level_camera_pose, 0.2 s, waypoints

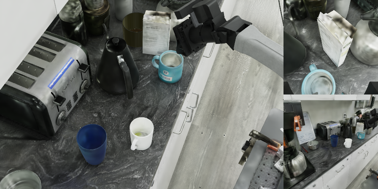R 148 937 891, -51 65 56, 74 0 68, 43. Camera 1072, 1 80 60, 100 -1 0
R537734473449565556574500568043

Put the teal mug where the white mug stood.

R532739478449567555573501568043
